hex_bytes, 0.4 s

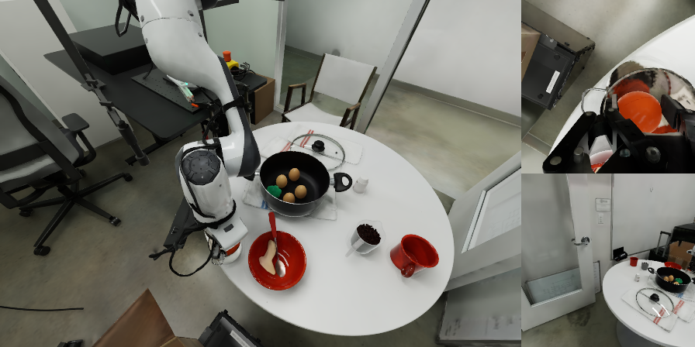R -98 589 237, -1 100 0, 9 0 100, 50. Camera 631, 1 75 66, 100 -1 0

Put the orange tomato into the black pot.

7CB83F5D2800800800E10
